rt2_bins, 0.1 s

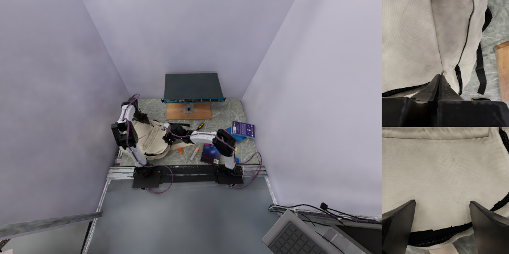R 244 166 106, 29 80 -53, 94 -34 -1, 70. L 371 336 121, 15 -8 -99, 92 -36 17, 0. Camera -180 12 975, 51 -3 -86, -2 -100 3

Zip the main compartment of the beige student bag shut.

0 128 128 128 128 128 128 50 128 128 128 128 128 128 173
